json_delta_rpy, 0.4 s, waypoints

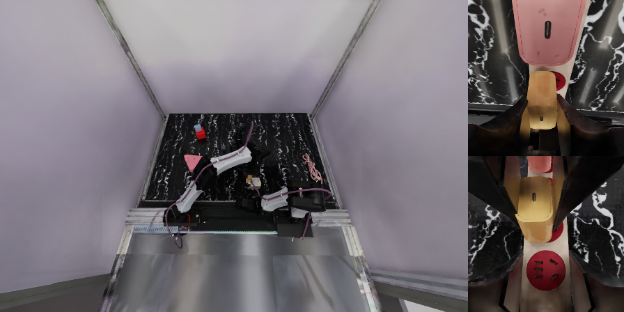R 180 -78 40, 96 3 -27, 3 -100 -3, 46. L 214 -70 78, 10 5 -99, 6 -100 -4, 27. Camera -168 -2 964, 50 2 -86, 1 -100 -2

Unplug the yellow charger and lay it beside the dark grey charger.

{"right": {"position": {"x": -6.0, "y": 0.1, "z": -15.5}, "rotation": {"roll": -1.9, "pitch": 4.1, "yaw": 1.7}, "grip": 0.03}, "left": {"position": {"x": -4.6, "y": 2.2, "z": 24.4}, "rotation": {"roll": -1.4, "pitch": 0.6, "yaw": -0.3}, "grip": 0.00}}
